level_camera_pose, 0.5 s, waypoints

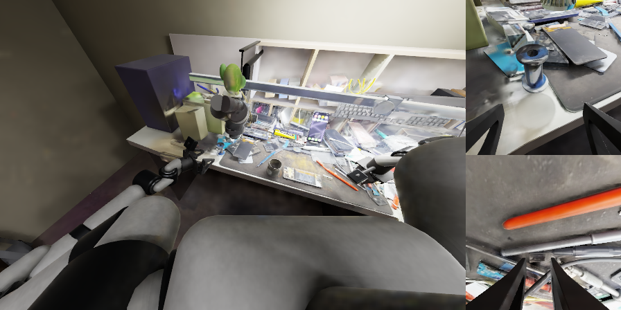R 548 464 301, 14 99 5, -33 0 94, 22. L -109 434 402, 66 32 68, 71 0 -70, 73. Base. Camera 489, 1 72 69, 100 -2 0
R637616325514599505467500594022 L473608351566532568571500430073 B500500500

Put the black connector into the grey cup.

R639618324515599504467501595023 L473608351566532568571500430074
